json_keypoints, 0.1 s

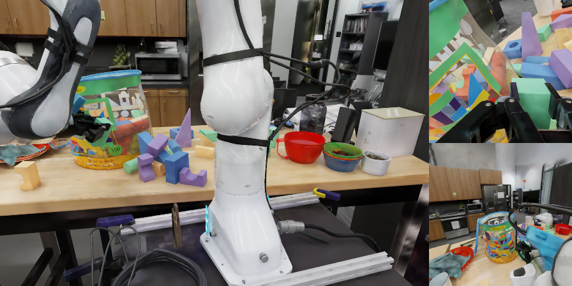R 286 296 190, 74 -62 -28, -67 -61 -41, 32. Camera -494 203 421, 89 -26 -37, -28 -96 0
{"arm": {"points": [198.2, 370.5, 223.1, 304.1, 312.5, 200.5, 268.8, 280.3, 178.9]}}

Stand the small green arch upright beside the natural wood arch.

{"arm": {"points": [183.7, 433.5, 183.4, 292.6, 383.2, 172.9, 282.5, 366.3, 168.6]}}
